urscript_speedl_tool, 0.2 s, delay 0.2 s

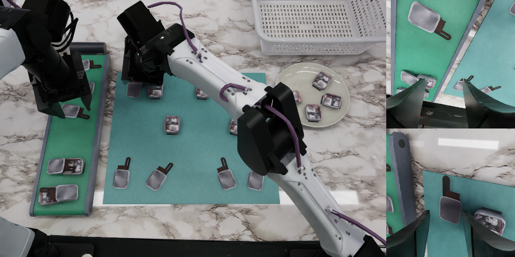R -141 669 426, -41 82 39, 91 41 8, 45. L -249 585 304, -6 99 15, 94 0 34, 52. Camera 704, 1 92 40, 100 -1 0

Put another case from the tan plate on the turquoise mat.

speedl(in_tool([0.044, 0.006, -0.096, -0.20, 0.21, 0.08]), a=5) # right
rq_move(125) # right
speedl(in_tool([0.000, 0.000, 0.000, 0.00, 0.00, 0.00]), a=5) # left
rq_move(105) # left
